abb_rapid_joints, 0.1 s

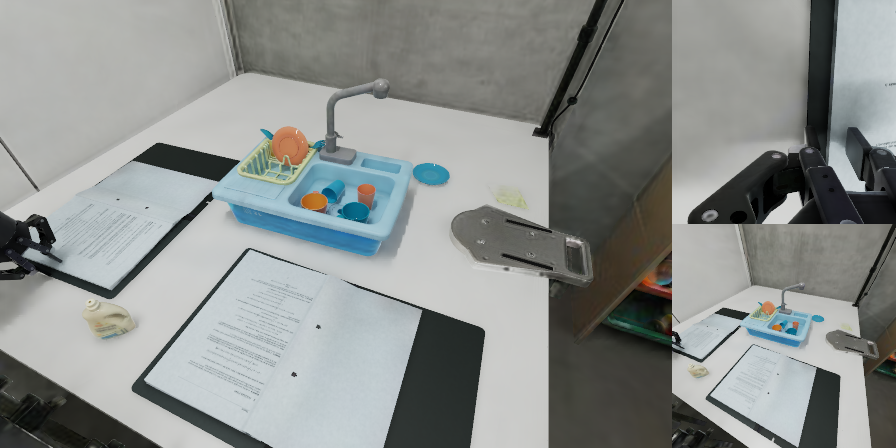R joints 61 49 -11 -129 33 187 112, 415 335 23, 27 1 -96, 96 2 27, 28. Camera 223 -369 559, 67 29 -69, 39 -92 0
MoveAbsJ [61.2,48.7,-11.3,-128.6,32.7,186.6,111.6], vmax, fine, tool0;
g_MoveTo 27.6;

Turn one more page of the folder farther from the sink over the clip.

MoveAbsJ [60.8,49.1,-10.9,-128.4,33.0,187.2,110.8], vmax, fine, tool0;
g_MoveTo 28.4;
